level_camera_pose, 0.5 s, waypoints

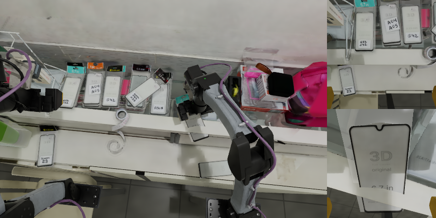R 141 804 288, 1 100 -4, 96 1 29, 93. L -360 571 260, 3 87 49, 100 1 -9, 93. Camera 879, 1 93 36, 100 -1 0
R535701322501600496596501529093 L410643315503587549600501491093

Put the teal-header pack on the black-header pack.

R536715321500600498595501532093
